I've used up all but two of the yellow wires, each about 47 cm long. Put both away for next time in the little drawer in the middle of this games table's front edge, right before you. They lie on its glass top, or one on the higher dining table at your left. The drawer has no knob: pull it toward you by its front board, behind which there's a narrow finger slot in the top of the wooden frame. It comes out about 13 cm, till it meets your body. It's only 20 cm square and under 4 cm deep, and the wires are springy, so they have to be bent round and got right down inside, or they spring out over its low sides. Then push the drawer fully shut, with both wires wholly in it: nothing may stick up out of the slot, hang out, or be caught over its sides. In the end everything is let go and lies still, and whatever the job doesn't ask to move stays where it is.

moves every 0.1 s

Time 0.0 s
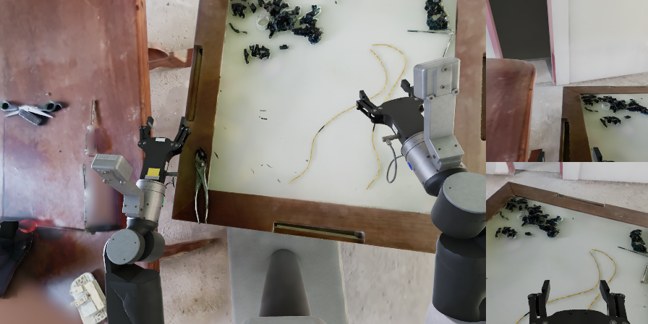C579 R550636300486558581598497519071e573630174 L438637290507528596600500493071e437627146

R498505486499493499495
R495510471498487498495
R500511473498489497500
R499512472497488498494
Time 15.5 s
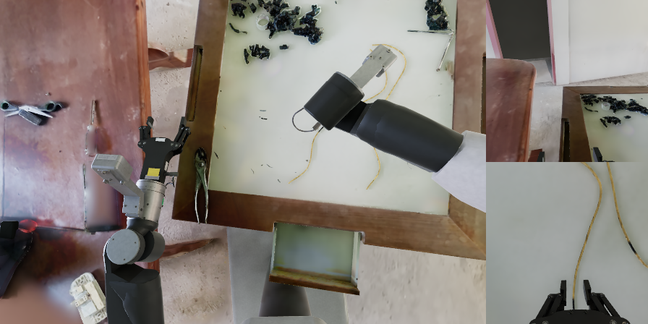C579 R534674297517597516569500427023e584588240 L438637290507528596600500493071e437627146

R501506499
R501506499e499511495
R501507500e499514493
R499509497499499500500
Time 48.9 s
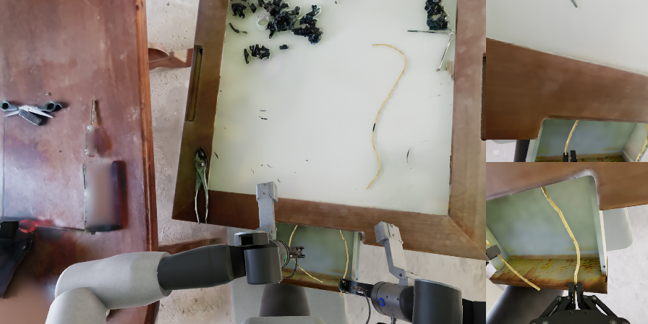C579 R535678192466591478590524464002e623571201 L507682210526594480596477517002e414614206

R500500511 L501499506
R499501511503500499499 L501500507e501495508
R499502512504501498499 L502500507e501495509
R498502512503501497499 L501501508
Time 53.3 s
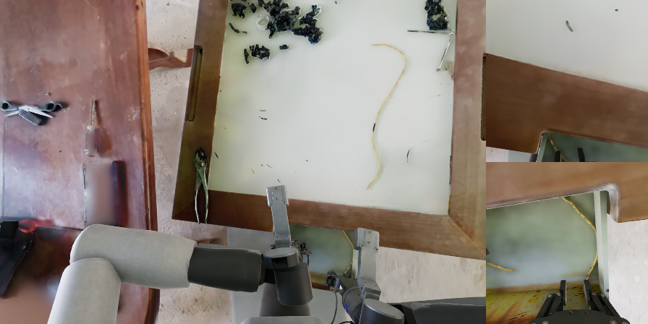C579 R536687195496600498597504475024e610592214 L504688215505600499599495515024e425606223

R506490500493495498500e501487510 L493489501500502499500
R504487499490495498500e501484511 L496487501500503497500e489488506
R502485507491495504500 L497485502499504495500e486487505
R502485505490495509500 L497485503499504494500
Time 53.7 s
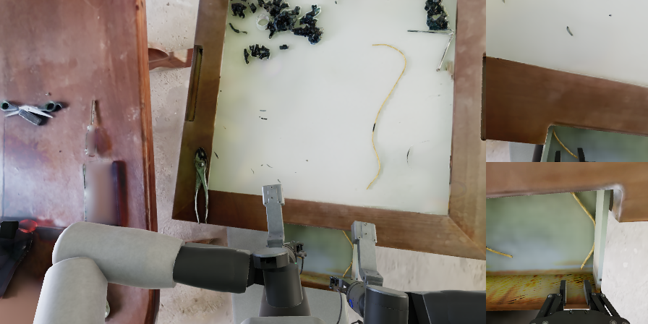C579 R537683193495599485598502482024e612586216 L503684215508600498599492512024e422603224

R505485506492497512500 L497485504498504494500
R505485506494498515500 L497485504497504494500
R506484504496498517500 L497484505497504493500
R507484505499498517500 L497483505497504492500
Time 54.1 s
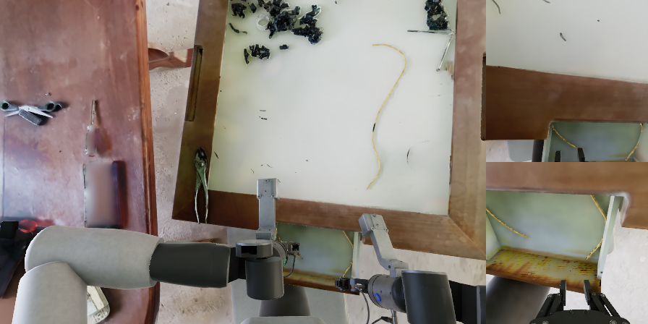C579 R537676194472592473596526488024e622573203 L502677216518598492598482505024e414599223

R508492504500500509500 L497489504498503495500
R507498503 L498495503e493501494
R502500501 L500498500e498504496
hold
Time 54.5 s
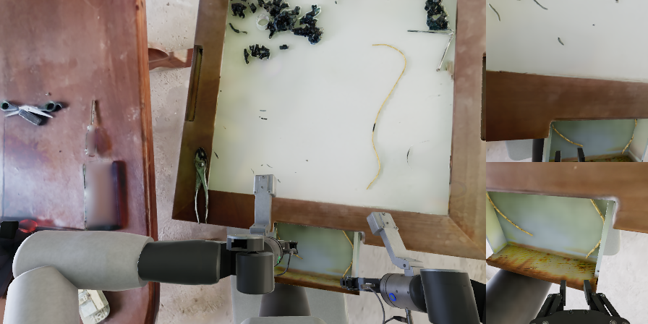C579 R538675195467591473594530487024e625569197 L501675217521597490598479504024e410598221

hold
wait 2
R504497514502501498500
R508493528505502496500
R509492536507503496500
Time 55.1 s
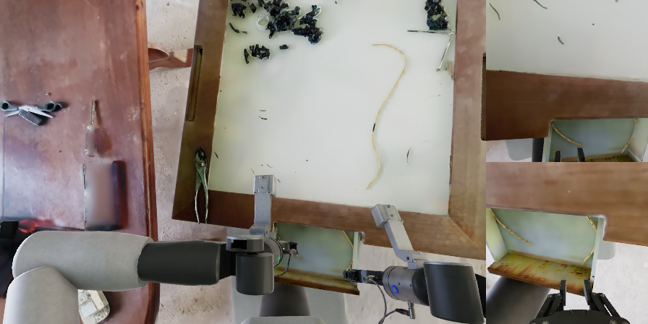C579 R541673202470593477595527486024e625568197 L501675216521597490598479504024e410598221

R509491536506503497500
R509491537506503497500
R510493537506503496500
R510494536505505495495
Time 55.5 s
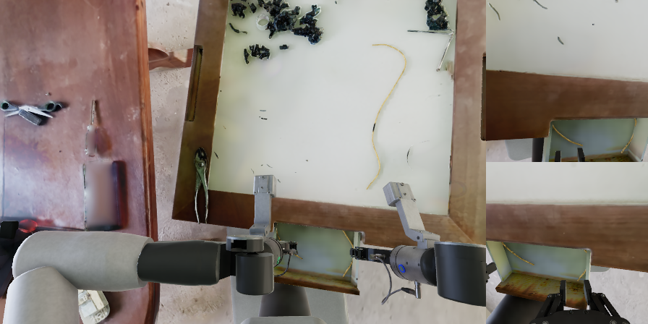C579 R545670215474596485596523483024e625566197 L501675216521597490598479504024e410598221

R510495537505507495495
R507497531504506496500
R508500531503509495500
R509502534502513493500
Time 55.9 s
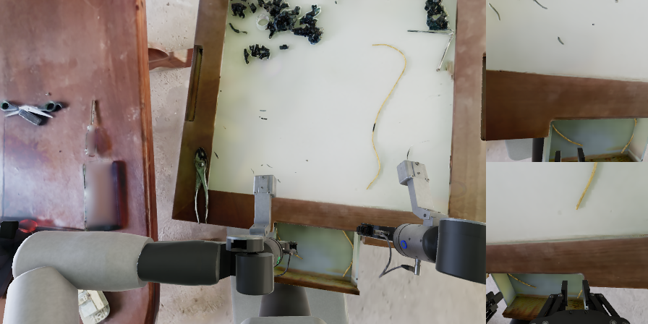C579 R548669228480598493595517473020e624568199 L501675216521597490598479504024e410598221

R505502523501509495500
R505505518498511495500e495541489
R508508523498515493500
R506507518498513495500e492534495
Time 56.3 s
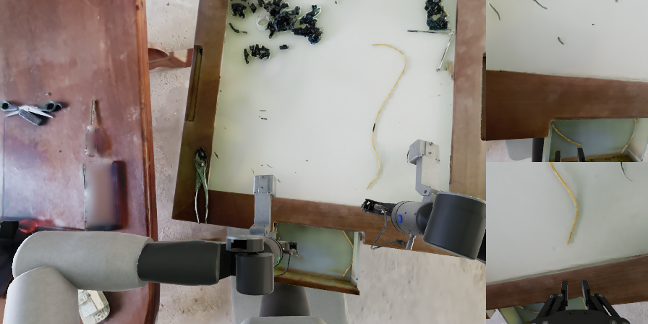C579 R552669238488599498592510461020e623578198 L501675216521597490598479504024e410598221

R503507515499511497500
R505505517499510496500
R505503522501510496500
R501502513501506498500
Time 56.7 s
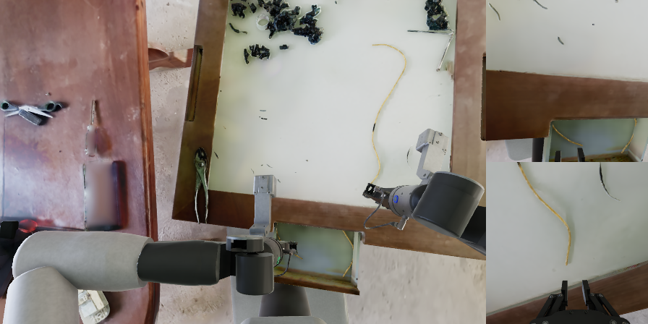C579 R554672246493600498585505447020e619587199 L501675216521597490598479504024e410598221

R501502510500504498500
R503501512500505497500
R502501513501505497500
R501500510501504498500
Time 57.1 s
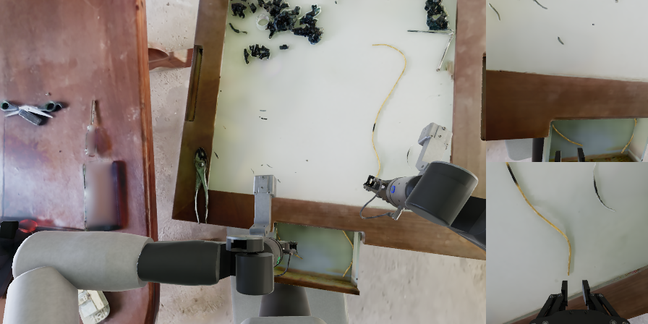C579 R555672250497600499581502442020e618589202 L501675216521597490598479504024e410598221

R501500508501503499500
R502501508500503498500
R502501508500504498500
R502500509501503498500
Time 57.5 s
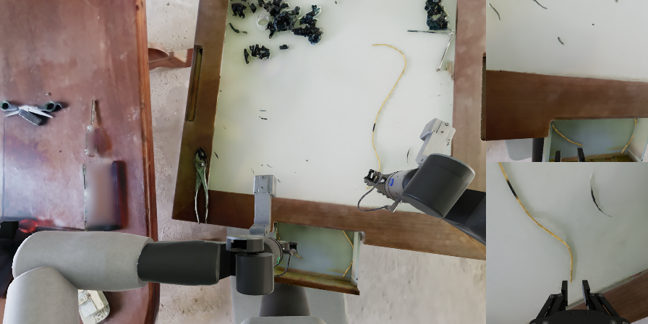C579 R556673253499600499578500438020e617589204 L501675216521597490598479504024e410598221

R501500505
R500500502
hold
hold
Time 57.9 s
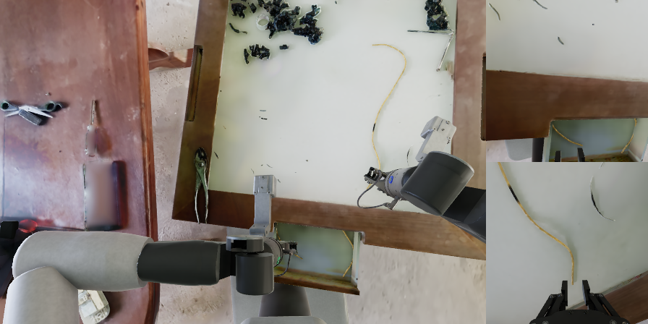C579 R556673253500600500578500437020e616589205 L501675216521597490598479504024e410598221

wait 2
R500506500
R500511500
R500509499
R500508498
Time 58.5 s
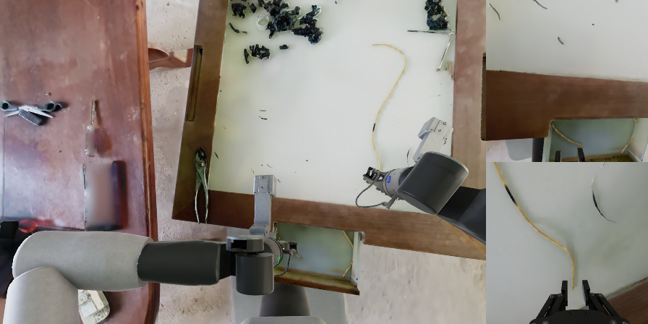C579 R556675254500600500578500437020e616590205 L501675216521597490598479504024e410598221

R500508499
R500508498
R499507499
R499507499
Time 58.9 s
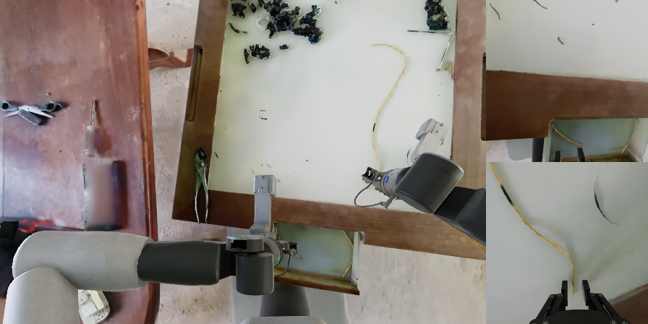C579 R556678254500600500578500437020e615591205 L501675216521597490598479504024e410598221

R499506499
R500504499
R500502499500499500491
R500502499500499500491
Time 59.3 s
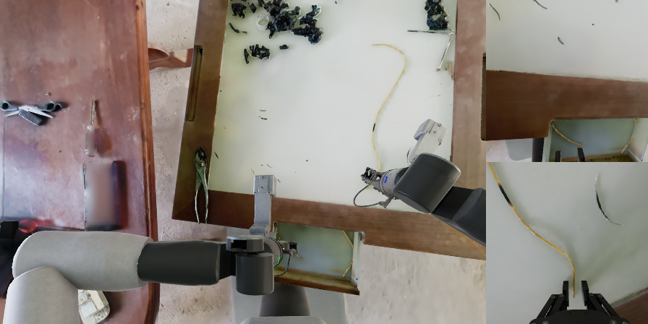C579 R556679254500600500578500437014e615592205 L501675216521597490598479504024e410598221

R500502499500500500492
R500503499
R499502499
R499502499
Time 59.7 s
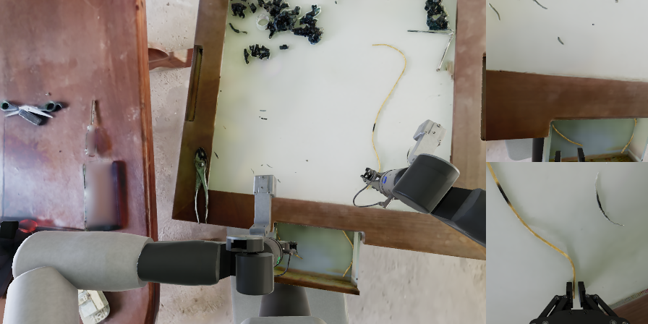C579 R556680254500600500578500437008e615592205 L501675216521597490598479504024e410598221

R500502499499499501493
R500502499499499501493
hold
hold
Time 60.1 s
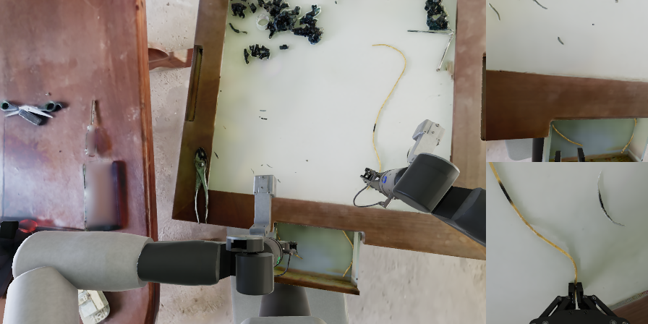C579 R556680254500600499579500438002e615592205 L501675216521597490598479504024e410597221

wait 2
R503496499500494500499 L496495513502505499500
R505491499500487500499 L491490527503510498500
R505492500501483500499 L487486537505511498500
R504495502501482500499 L486487538505510498500
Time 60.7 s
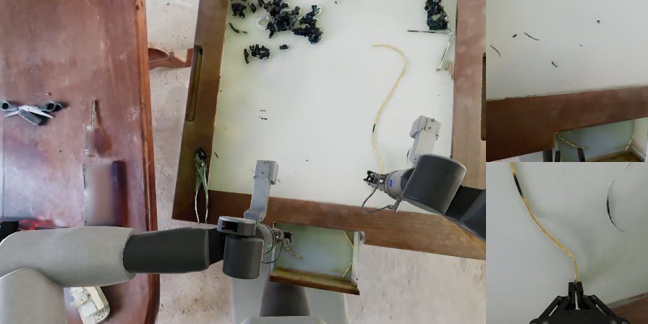C579 R558678253500600499589500454002e617589204 L498671225522597491597477488024e407592222

R505497501500482500499 L487487536504511498500e489487499
R505498502501482500499 L487487537504511499500e491488499
R507498502501482499499 L488488536504510499495
R506498501501481500499 L489489535504510498495
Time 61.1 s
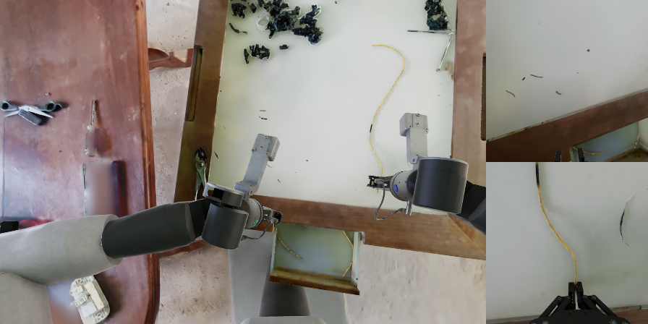C579 R560678253500600499598500479002e618587204 L493667238523597491592475471022e404587223

R505498502501481500499 L491493531504511499500
R505498501500482500499 L492496528504511501500
R503498501500482500499 L495499525504512501500
R503498502501482500499 L496499524504512501500
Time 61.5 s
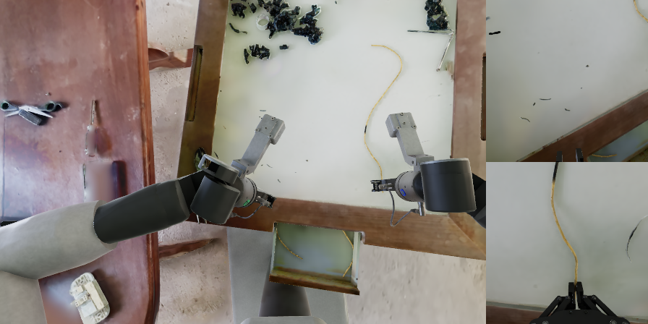C579 R561678253500600499600500506002e619585204 L490665248521597493586478453020e404584225

R502499501501481500499 L496500523504511501500
R503499501500481500499 L496499524504511501500
R502499501500482500499e501493504 L496499523503512501500
R503499502501482500499e501492504 L496499524503512501500
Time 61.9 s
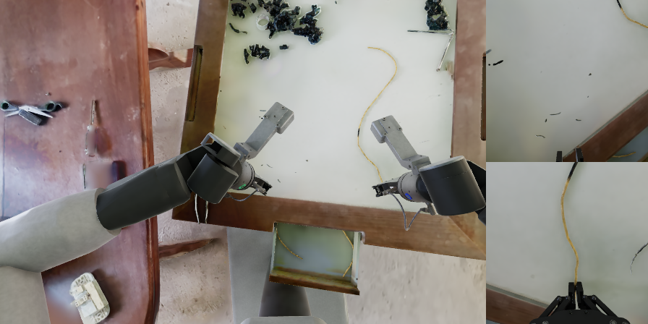C579 R562678253500600499594501533002e619584204 L488665257518598494576482438020e406583227

R503498502501481500499 L496500523503511500500e506489509
R502498501500482500499 L496500522503511500500e506486509
R501498500500482500499 L493500523504512502500
R502498501501482500499 L495500522504512502500
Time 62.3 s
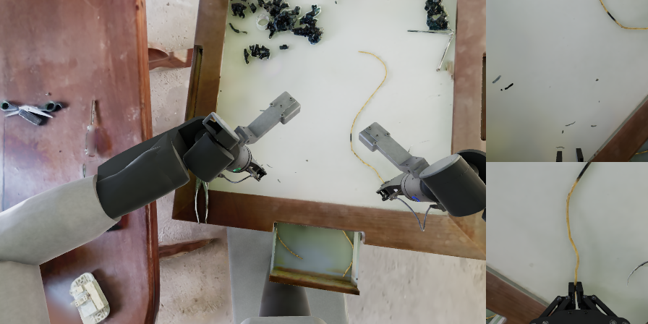C579 R564678253500600499582500557002e619582205 L486666266516599496564487424020e408579230

R501498501501481500499 L497500521503511501500
R501498500500481500499e501486508 L496500522503511501500e509477512
R501498501500482500499 L494500522503511501500e510470513
R502496504501485500499 L493499521503510502500
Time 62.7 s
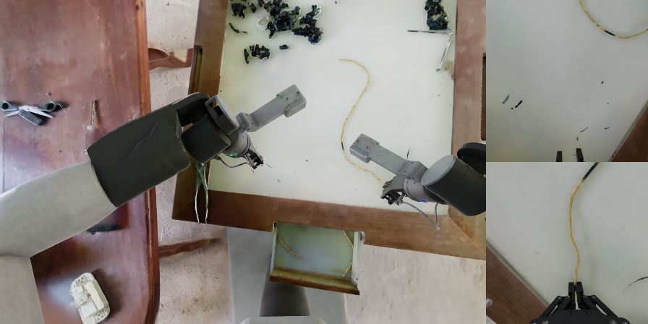C579 R564678253500600499565501576002e620578207 L484666274515599497551490414020e412572234

R501497503501489500499 L494499516503507502500
R500498502501491500499 L497499513502506501500
R500498501501491500499 L497500510502506501500e510477508
R500498501500492500499e500489506 L497500510502505501500e511476508
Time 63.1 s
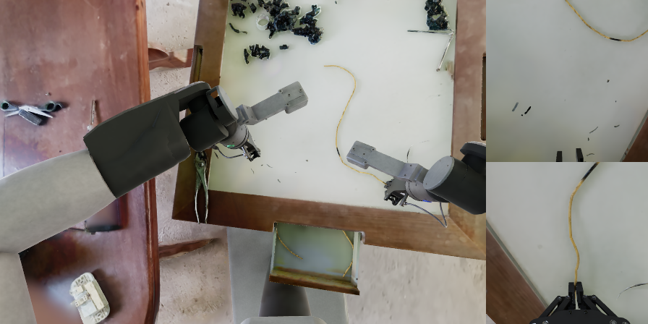C579 R565678252500600499554501584002e620576208 L484666278514599499543493410020e415566236

R500498501500493500499e499489507 L496499510502504501500
R501497505501493500499 L496499511502504501500
R499497504501495500499 L498500507501503501500
R500498502501491500499 L499500504
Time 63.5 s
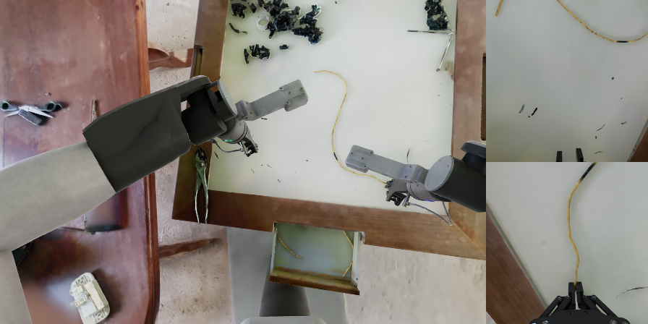C579 R565678253500600499546501589002e620573210 L482666281513599500539495408020e417562238

R501499501501484500499 Le505490502
R501499501500481500499 Le506488502
R501498502500481500499 L498499503
R500498503501489500499 L499499502
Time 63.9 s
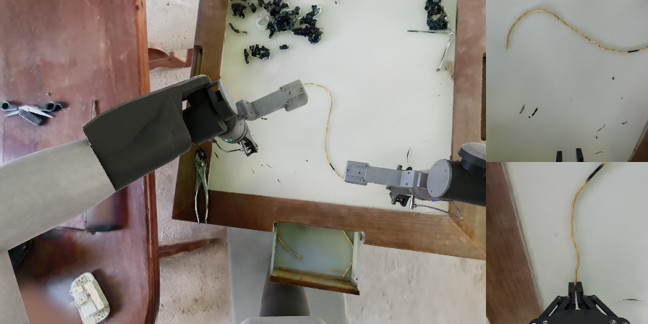C579 R566678253500600499523501597002e620570211 L482666281513599500538495408020e418559238

R500498502
R499499501
R499499501
R499499501
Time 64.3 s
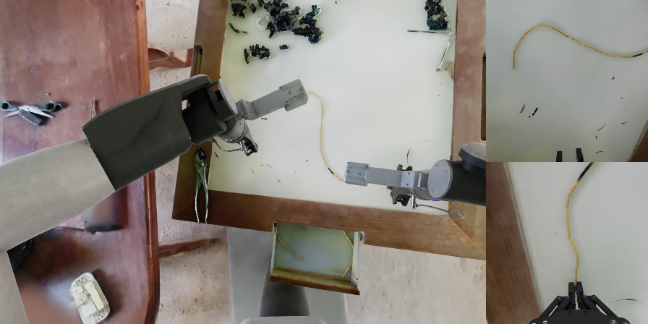C579 R566678253500600499522500597002e620570211 L482666281513599500539495408020e419559238

R499499501
hold
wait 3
R495500500500494500499 L501502503500504501500
R490500500500487500499 L502504506500509502500
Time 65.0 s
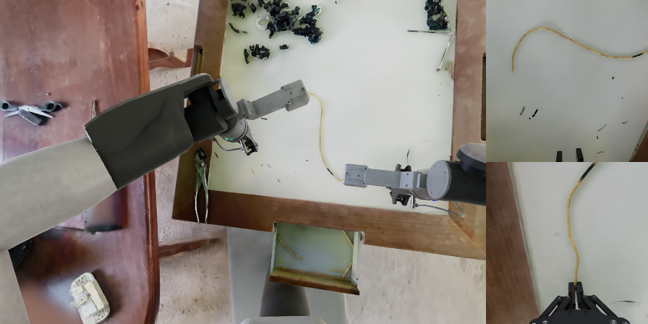C579 R565678253501600500516500599002e619570212 L483666282512599499535495406020e420558239

R486499500500485501499 L503504507501511502500
R486499500500485500499 L502504507501510502500
R486499500500485500499 L502504507501510503500
R486500500500484500499 L503505507501510503500
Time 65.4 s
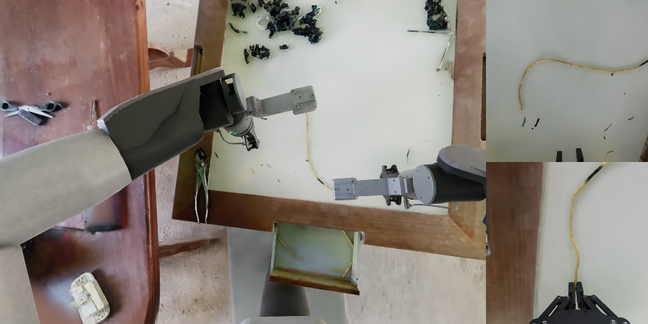C579 R560677253500600500494500600002e617569215 L484668285509600499521497402020e426557241

R492500501500499500499 L503505507501510503500
R497500500499514500499 L502505507501510503500
R499501500499519500499 L502504507501510503500
R500502499500519500499 L502504507500510503500
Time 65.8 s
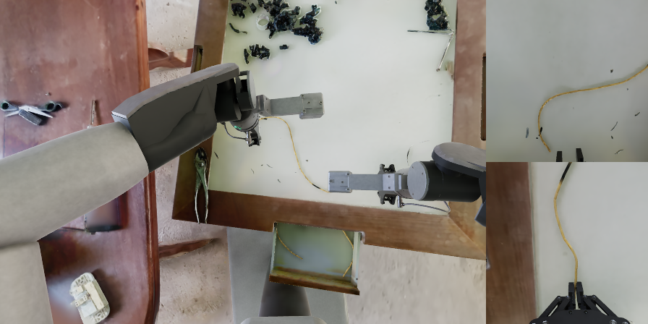C579 R558677254500600500507500600002e617571216 L485670287506600499508499400020e432556242

R501502499500519500499 L502504507500511503500e508510502
R501501497499519500499 L502504507501511502500e505512501
R500501498499518500499 L506505504500508501500
R500502498500517500499 L505505505500508502500
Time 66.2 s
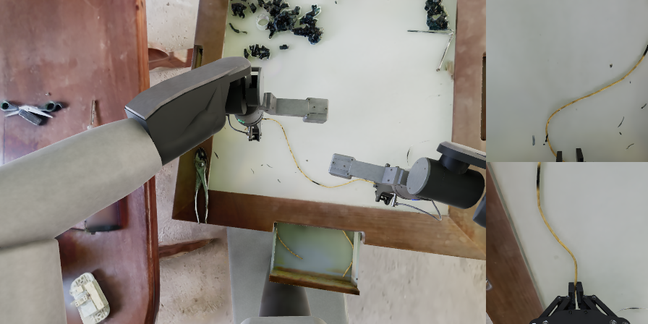C579 R558677254500600500537499593002e617575214 L487671291502600500492500400020e436559243

R501502498500512500499 L503504503500507502500
R501502497499512500499 L501504503500507502500e502510500
R500502498499515500499 L501505504500508502500e501512500
R500502498499512500499 L504504501499505500500
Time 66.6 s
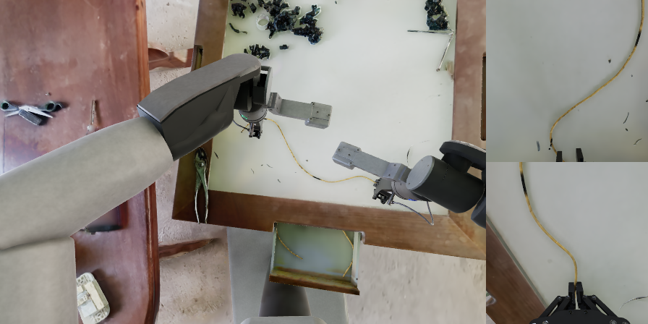C579 R559677254500600500554499584002e618578211 L487672293499600500481500402020e438562243

R500502497499513500499e500504498 L502502500
R500502499499517500499e500504498
R501501501500510500499
Le496505499
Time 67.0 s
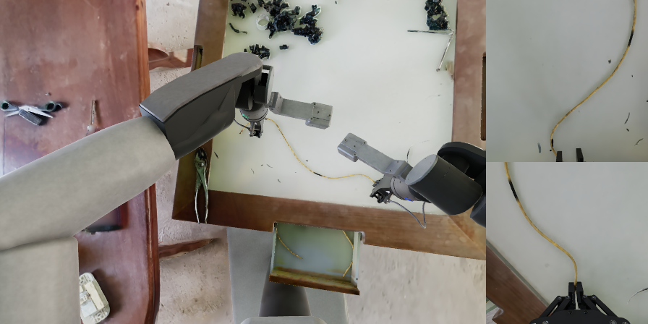C579 R559678253500600500566500575002e617580211 L487672293499600500480500402020e439563243

Le496505499
L501501498
hold
hold
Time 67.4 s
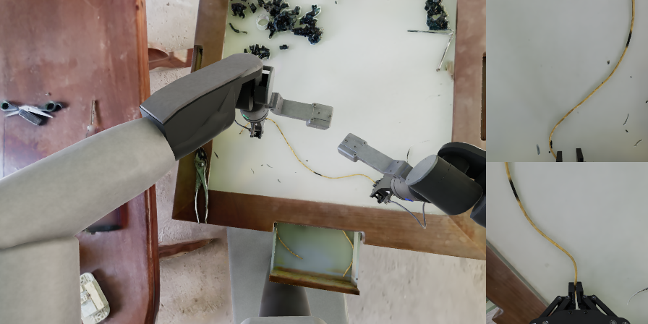C579 R559678253500600500566500575002e618580210 L488673292499600500480500402020e438564243

hold
hold
hold
hold
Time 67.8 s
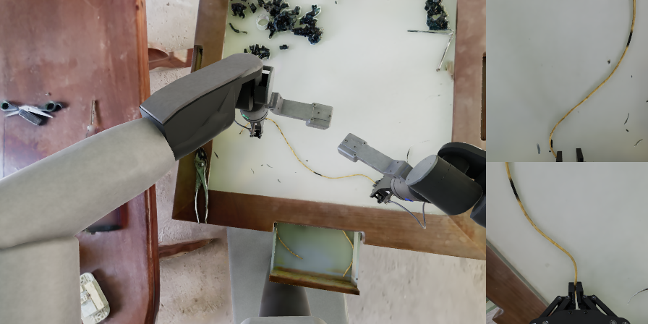C579 R559678253500600500566500575002e618580210 L487673293499600500480500402020e439564243

L504503506500507500500
L508505512500513500500
L509507515501514500500
L508507514501512500500
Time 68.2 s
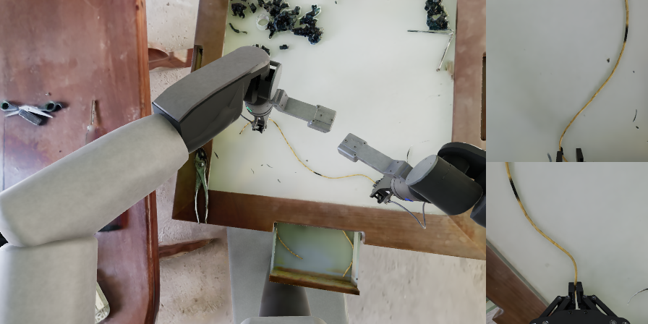C579 R559678253500600500566500575002e618580210 L491674297500600500464500407020e443566243

L505505510500509501500e511514499
L503506506500505501500e506514498
L505508503500502499500
L503507501
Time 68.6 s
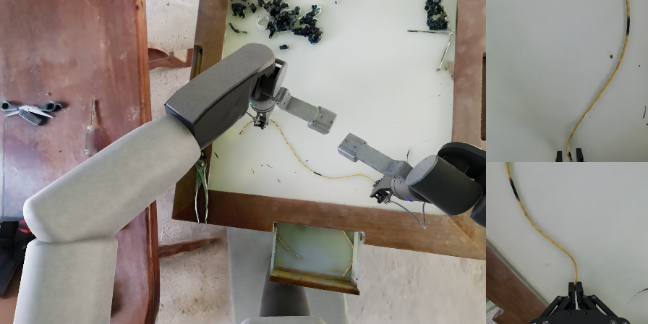C579 R559678253500600500566500575002e618580210 L492677299499600500458500409020e447571243

L501506501
L500506501
L500505501
L500503501
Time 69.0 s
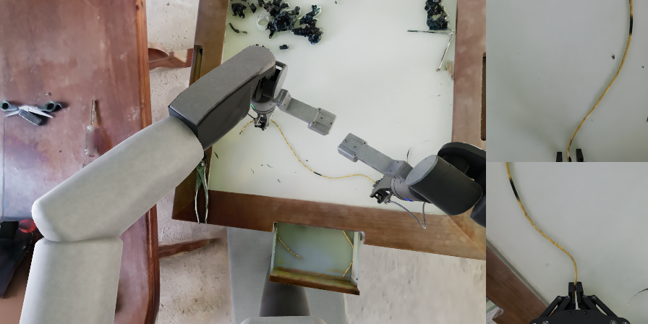C579 R559678253500600500566500575002e618580210 L492679299499600500458500409020e447572243

L500502502500501500491
L500503501500501500491e499508499
L500503500500500500492e498508499
L501503499
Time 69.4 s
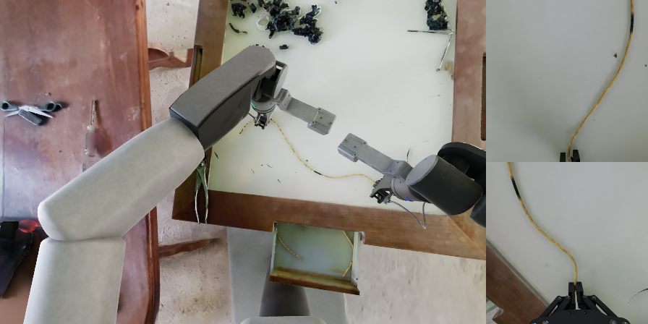C579 R559678253500600500566500575002e618580210 L492679299499600501457500410009e447574242

L500503499
L500502499
L499502499500501500493
L499503498500501500493
